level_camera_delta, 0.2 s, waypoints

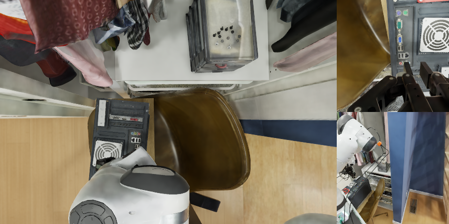R -53 684 -118, 6 100 8, -99 5 14, 21. Camera 731, 8 100 2, 100 -8 0

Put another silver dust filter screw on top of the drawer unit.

R458539466496497504499
